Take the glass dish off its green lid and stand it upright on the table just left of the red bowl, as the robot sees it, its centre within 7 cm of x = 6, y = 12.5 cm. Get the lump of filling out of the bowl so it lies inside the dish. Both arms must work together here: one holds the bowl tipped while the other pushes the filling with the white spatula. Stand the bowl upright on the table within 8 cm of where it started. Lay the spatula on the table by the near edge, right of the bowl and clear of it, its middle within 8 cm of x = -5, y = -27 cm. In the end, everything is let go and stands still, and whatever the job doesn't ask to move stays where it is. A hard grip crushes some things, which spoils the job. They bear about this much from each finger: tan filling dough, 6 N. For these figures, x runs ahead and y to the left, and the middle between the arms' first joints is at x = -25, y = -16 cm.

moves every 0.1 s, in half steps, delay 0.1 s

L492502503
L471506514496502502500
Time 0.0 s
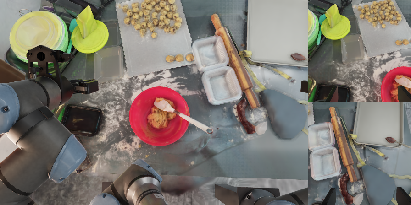C573 R597658305501589545600500498088 L431655309504587549600499494088

L438512527490504503500
L396522546484506505500
L353536563477510506500
L312556576471514506500
L273582583465518505500
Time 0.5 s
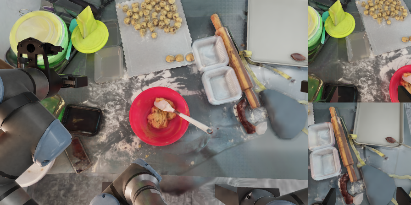C573 R597658305501589545600500498088 L418658315503591542600501491088

L315570564472514504500
L295594565470516504500
L275618561468520502500
L318600547474516502500
L292630545470520500500
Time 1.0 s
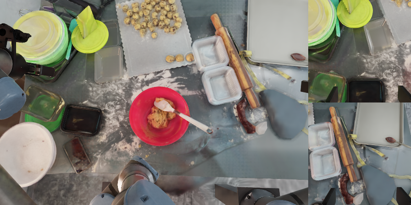C573 R597658305501589545600500498088 L386671326505596526598500482088

L277658535468522498500
L322632527474518496500
L306660520472520494500
L303680509471522492500
L343648504477518492500
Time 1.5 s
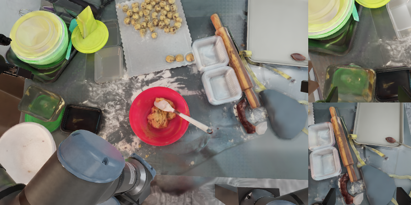C573 R597658305501589545600500498088 L357692331508599511596495472088

L340664496477520492500
L350670489479520490500
L357674483479520490500
L375662481481518491500
L405628481484514493500
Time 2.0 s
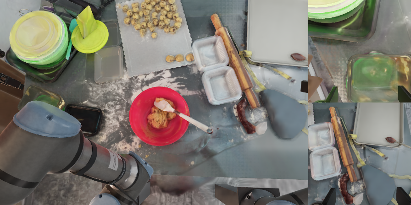C573 R597658305501589545600500498088 L334718330513599498592487464088

L437586485490508495500
L463552491494504496500
L480528495
L490514497
L494508500
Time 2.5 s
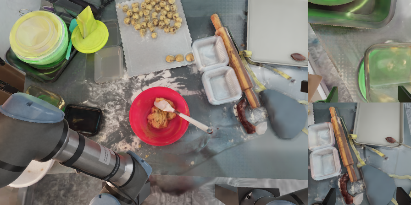C573 R597658305501589545600500498088 L326728328515599493591483461088

L498504500
hold
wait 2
R487506509498496500500
R456524531492486501500
R403552563482472503500
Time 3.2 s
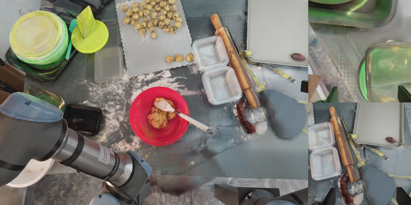C573 R596659305501590544600500499088 L326729328516598493590483461088

R342586597471456506500
R281626618461440507500
R312610596467450506500
R272640595463440507500
R329608565473456506500
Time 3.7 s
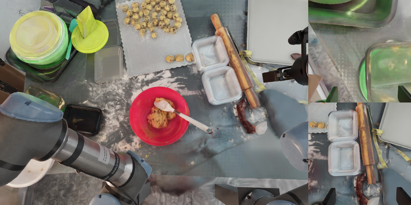C573 R571673319489595528597504522088 L326729328516598493590483461088

R287644562465446507500
R336612542473458506500
R293652537465448507500
R340620524473460506500
R302656513467452508500
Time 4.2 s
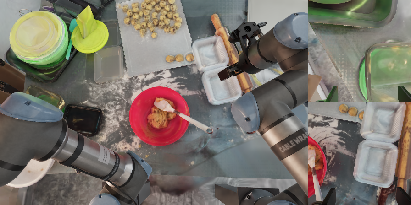C573 R543693327481598508589513545088 L326729328516598493590483461088

R284682496463448509500
R324650493471458508500
R323660479469458508500
R344648470473462506500
R374624471477470506500
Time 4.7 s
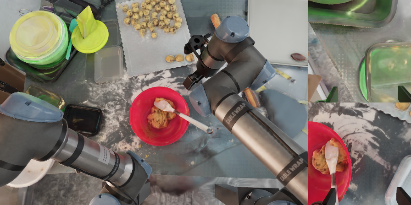C573 R515716326478597488576525560088 L326728328516598493590483461088

R411588477484478505500
R445554486490486503500
R471528492494492502500
R484514497
R492506499
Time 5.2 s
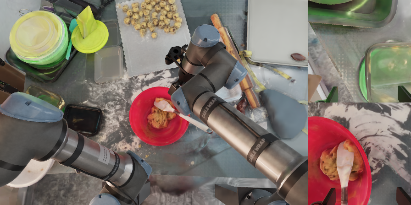C573 R505727324477595479569531565088 L326728328516598493590483461088

R496504500
hold
hold
hold
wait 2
R502510500500500500460 L504510496500500500463
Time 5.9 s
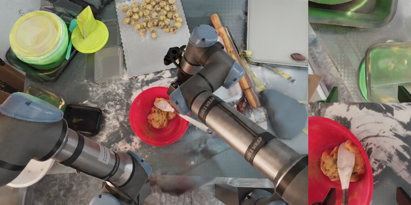C573 R504727324478595478569531565088 L326728328516598493590483461088

R502520498500500500460 L508522495500498500463
R502530498500500500460 L513532491500496500463
R502538496 L515538489
R502536496500502500460 L513534491500494500474
R500536494500502500474 L513536493500496500489
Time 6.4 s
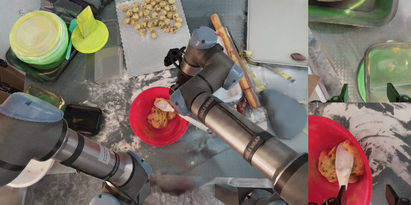C573 R504731323478595478569531566048 L328732327516598493591483462051

R496536494500502500488 L510538495
R495538492500500500489 L508542495
R493540491 L508546495
R491542489 L508552497
R491542489 L508554497
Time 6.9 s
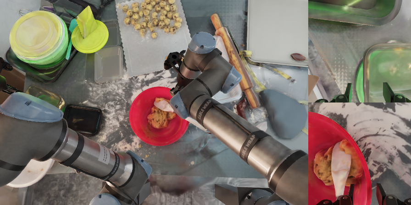C573 R504736322477595478569531565036 L329738326516599493591483463050

R493538489 L508550497
R493534491 L508544497
R494530494 L506538496
R496522494500500500464 L506526498500500500460
R498516496500500500464 L504518498500500500460
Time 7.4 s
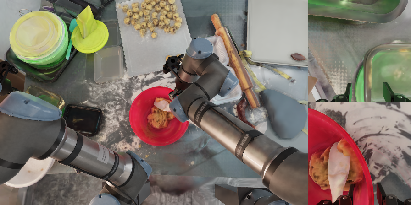C573 R502741321477595478569531566036 L330744326516599493591483463050

R498510498500502500464 L502512500500500500460
R500506498 L502508500
R500504498500502500475 L502506500500500500462
R500502498500500500490 L502504500500500500477
R500502500500500500493 L502502500500500500490
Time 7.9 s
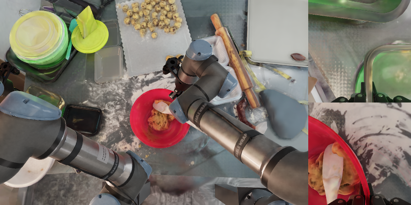C573 R502742321477595479569531565008 L330745326516599493591483463010

R500502498500500498493 L500502500500500500490
R500502498500500498493 L500500500500500500492
L500500498500500500492
L500500498500500500492
hold
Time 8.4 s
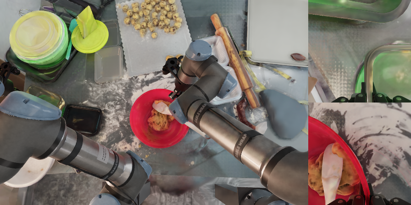C573 R502742321478595479569531565008 L330746326515599494591483463009

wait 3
R506492500 L500488498
R508484499 L500474498
R512476499 L500464498
R520476501 L498452500
R528480502 L496444502
R534484503 L496442502
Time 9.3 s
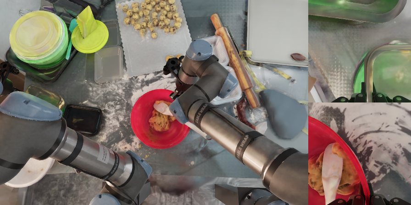C573 R504741320478595478570531565008 L331743326516598493591483463009

R538490503 L498440502
R542494501 L498440502
R542494501 L498440502
R544496501 L498440500
R534496501 L498452500
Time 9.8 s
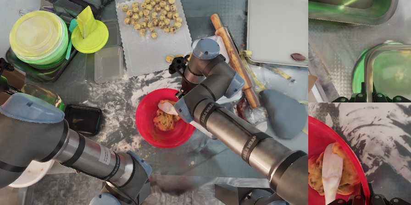C573 R510740320478595478569531565008 L331735326516598493591483463009

R528506502 L498464500
R522516502 L498476500
R514514503 L496484502
R508512503 L496488502
R504508502500500502529 L498494502
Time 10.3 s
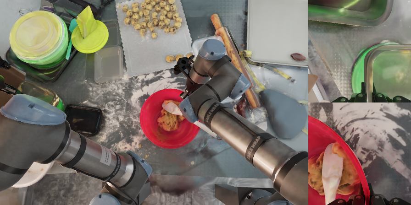C573 R513742320478595479569531565008 L330731326516599493591483463009

R502504502500500502529
R502500502500500502529
R502500502500500500529
R502500502500500500520 L500504500
R502498502500500500506 L500504500
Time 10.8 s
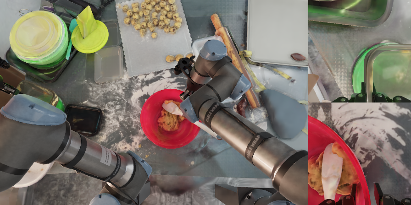C573 R513742320478595479569531565037 L330730326515599494592483463009

L500504498
L500504498
L502504498
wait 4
R502488502
R504478504
R508466507
R509458509
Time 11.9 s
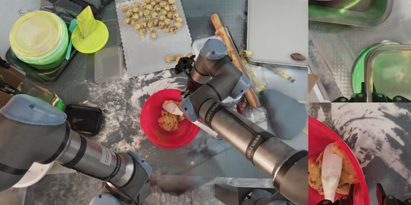C573 R514741321478595478569531565036 L330731326515599493591483463009

R511454511
R511454511
R509464509
R508464507500500500540
R506466504500500500540
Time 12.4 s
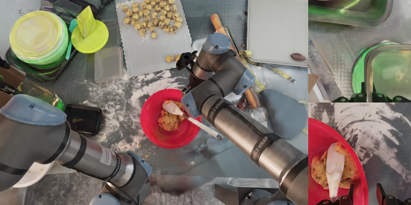C573 R515735322478595478569531565036 L330731326515599493591483463009

R504466502500500500540
R502466502502500500540
R502468502502500500540
R502470502502500500526
R502472502500500500512
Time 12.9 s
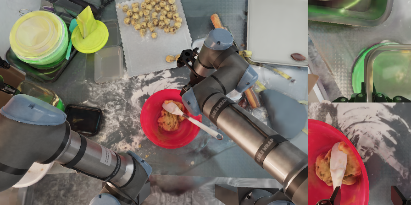C573 R516730323478595479569531565076 L330731326515599493591483463009

R502476502500500500512
R502478502
R502480502
R502482502
R502482502
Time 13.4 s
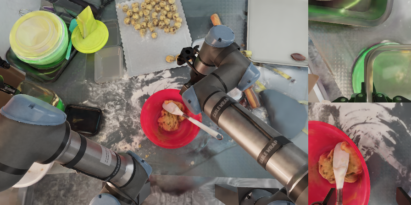C573 R516727323478595479569531565088 L330731326515599493591483463009

R502484500
R502486500
R500486500
R500488500
R500490500
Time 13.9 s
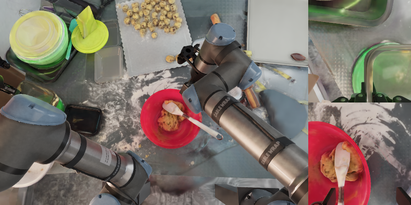C573 R516725323478595479569531565088 L330731326515599493591483463009

R500490502
R500490502
R502490502
R502490500
R502490500
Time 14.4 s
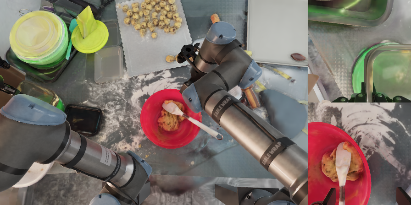C573 R516723323478595479569531565088 L330731326515599493591483463009

R502490500
R500490500
R500490500
R500492500
R500494500
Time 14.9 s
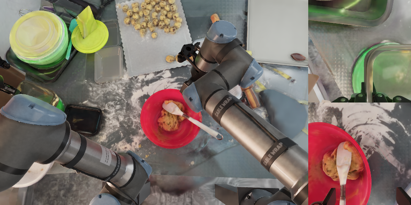C573 R516722323478595479569531565088 L330731326515599493591483463009

hold
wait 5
R500496494502498500500
R504482472506498498500
R510466441514494497500
R519450405522492496500
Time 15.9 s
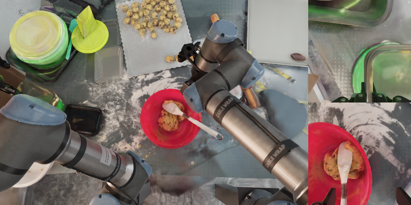C573 R516720322478595480569530566088 L330731326515599493591483463009

R532438372530490496500
R545438349538490497500
R560446338544488499500
R572462339546490501500
R581480350548490506500
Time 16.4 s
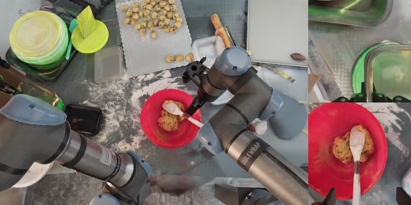C573 R522710301480598497565516574088 L330731326515599493591483463009

R582500370544492507500
R576516393539494509500
R564524419533496509500
R548524445525496508500
R533520466516498505500
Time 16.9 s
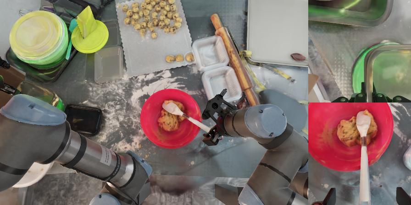C573 R533710283476596517562502578088 L330731326515599493591483463009

R519514481510498505500
R509510491
R504506496
R502504498
hold
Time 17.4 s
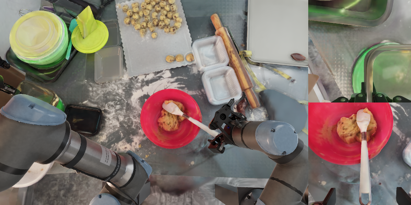C573 R536712281474594520562500579088 L330731326515599493591483463009

hold
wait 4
L525496510500506500492
L596490531500526500492
L699482553500556500492
L810474559500588500492
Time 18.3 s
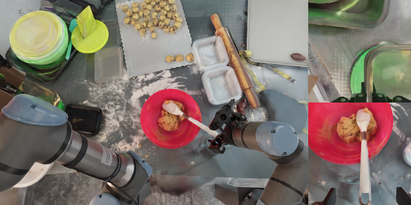C573 R536712281474594520562500579088 L337730328515599493589483458009

L775478547500578500492
L708484530500558500492
L756488507502574500492
L823492478502594500492
L781496475502582500492
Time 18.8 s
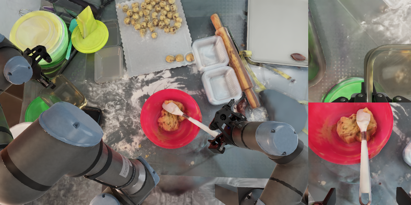C573 R536712281474594520562500579088 L377727334511599488566483427009

L713498474500564500492
L735504443500572500492
L757510415500584500492
L716510422500570500492
L709514407500572500492
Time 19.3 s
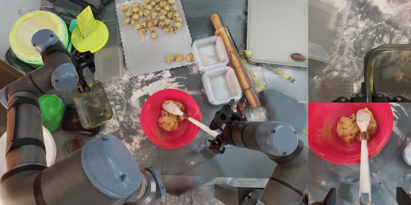C573 R536712281474594520562500579088 L416728327506599484531483406009

L661514418500558502492
L613510438500542502492
L569506459500526500492
L538504477500514500492
L517502489500508500492
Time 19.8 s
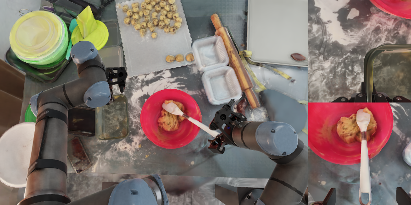C573 R536712281474594520562500579088 L436729317501599483508483402009

L508500495
L504500498
hold
hold
hold
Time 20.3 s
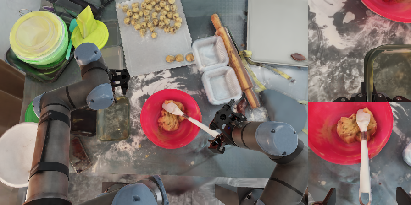C573 R536712281474594520562500579088 L437729316501599483506483402009

hold
L498522502
L498570504
L498616502
L500628498
L500604496
L500570496
L500540496
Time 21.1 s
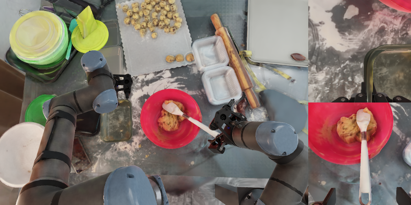C573 R536712281474594520562500579088 L437744317501599484506484402009

L500520498
L500510498
L498506500
hold
hold
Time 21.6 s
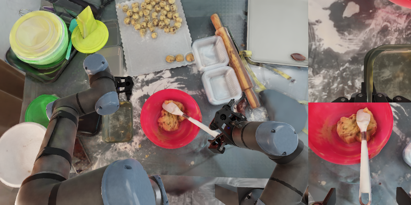C573 R536712281474594520562500579088 L437747316501599483506483402009

hold
hold
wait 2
R496512504496500496462 L502500500
R494522506494500494462
R491534507493500489462 L502502500
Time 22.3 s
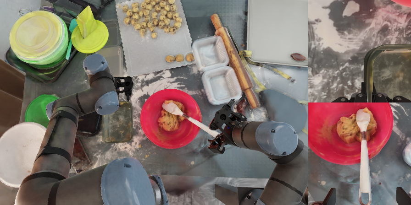C573 R536713281475595520562500579088 L437747316501599483506483402009

R487538509491500489490 L500504500
R487542509491500487474 L500506500
R487544509493500489489 L500506500
R487546509494500494500 L502506500
R489546509 L502506498
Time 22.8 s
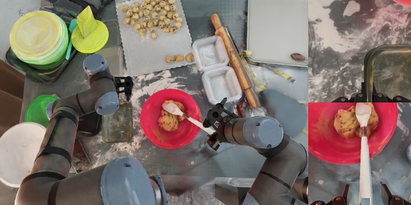C573 R534719282480597516562500579050 L437747317501599483506483402009

R489548509 L502506498
R491550507 L502506498
R491550507 L500506498
R492546505 L500504498
R492540505
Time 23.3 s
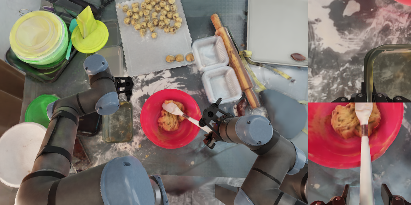C573 R533726284481597515562500579050 L437748316501599483506483402009

R494534506
R496524504500500500460 L500500500500500500521
R498516502500500500460 L500500500500500500521
R498508500500500500460 L500500500500500500521
R500504500 L500500500500500500521
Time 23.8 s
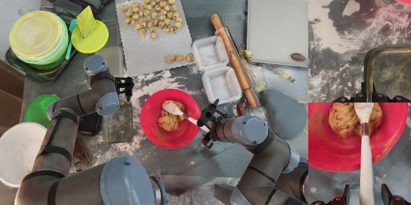C573 R532730284481597515562500579039 L437748316501599483506483402016

R500502500500500500461 L500500500500500500514
R500502500500500500476
R500500500500500500478
R500500500500500500478
R500500500500500498478
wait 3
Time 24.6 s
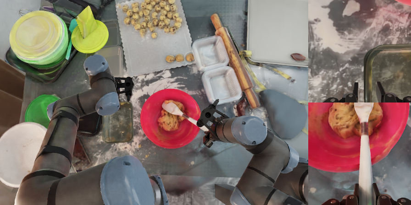C573 R532731284481597515562500579022 L437748316501599483506483402030

hold
R498486500502500502490 L500488502
R498474500504500506490 L500476504
R498464500505500508490 L500464506
R496456502507500511490 L499456508
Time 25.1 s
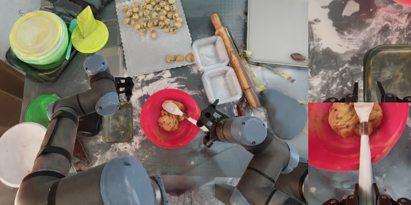C573 R532729284481597516562500579022 L437747316501599483506483402030

R496452504509500513490 L499456508
R494450506509500513490 L500456506
R494448506511500513490 L500456506
R491448507511500515490 L500456506
R491448507511500515490 L500456504
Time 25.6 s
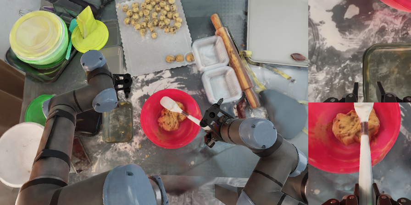C573 R531722285475595520562500579022 L436741317501599483506483402030

R491448507511500515490 L502456504
R491450507511500515490 L502458504
R494462506507500511490 L502468504
R496474504505500508490 L500478504
R496484502 L500486502
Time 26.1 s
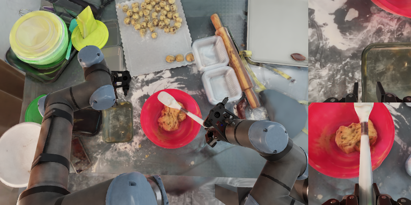C573 R530716286469592525562500579022 L437735318501599483506483402030

R498490502 L500492502
R498494500 L500494502
R498496500 L500496502
hold
hold
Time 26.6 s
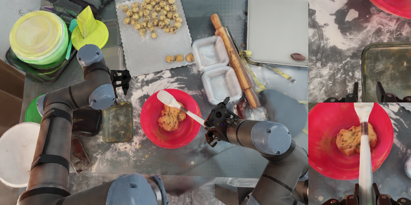C573 R530714286468591525562500579022 L436734318501599483506483402030

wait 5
R522484522502512502490
R575442566508536507490
R635402604515562513490
R654388610517568513490
R628408586513556511490
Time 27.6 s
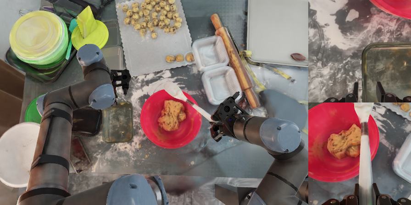C573 R539707294469589534574500568022 L437734318501599483506483402030

R588438555510536507490
R550464528506520504490
R525480514504510502490
R514490507
R506494504
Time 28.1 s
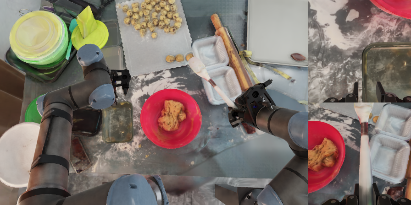C573 R550700300472587542583500556022 L436734318501599483506483402030

R504496502
hold
hold
hold
hold
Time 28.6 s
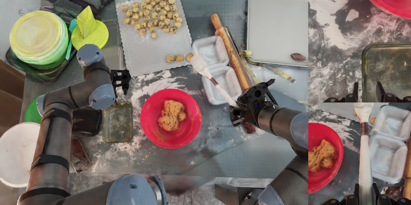C573 R551699301472586542584500555022 L437734318501599483506483402030

hold
L502500498500498500500
L506498496500492500500
L513496493500482498500
L521494488502470498500
L527490482502458498500
L536488477502446496500
L542486473502434496500
